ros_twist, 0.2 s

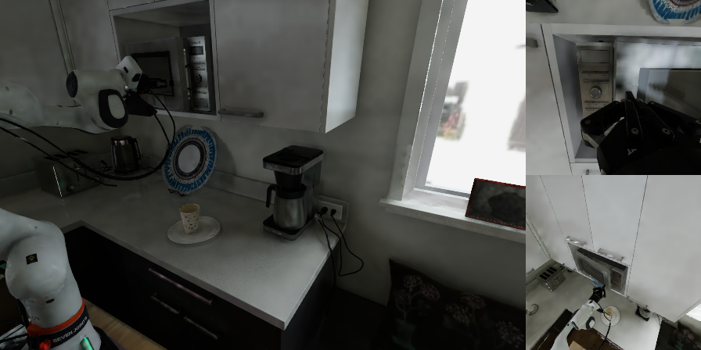R 559 100 633, 100 -2 -3, 2 100 0, 1. Camera -192 -744 676, 80 47 -36, 51 -86 0

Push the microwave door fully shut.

twist: {linear: {x: 0.104, y: -0.022, z: -0.034}, angular: {x: 0.00, y: 0.00, z: 0.02}}
gripper: {position: 0.000}
